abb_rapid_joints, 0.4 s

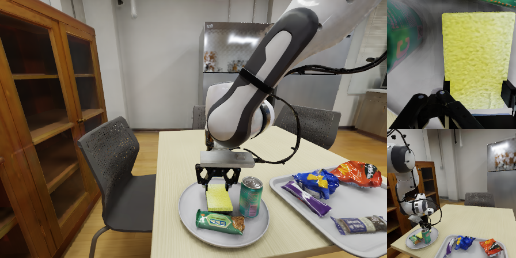R joints 0 48 13 -105 -19 151 42, 604 142 24, -1 1 -100, 33 94 1, 61. Camera 196 364 394, 90 -31 -32, -33 -95 0
MoveAbsJ [-0.3,48.5,12.6,-105.4,-19.0,150.9,42.3], vmax, fine, tool0;
g_MoveTo 61.3;

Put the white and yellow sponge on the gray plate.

MoveAbsJ [0.0,49.5,12.1,-104.2,-20.5,151.0,43.8], vmax, fine, tool0;
g_MoveTo 82.0;
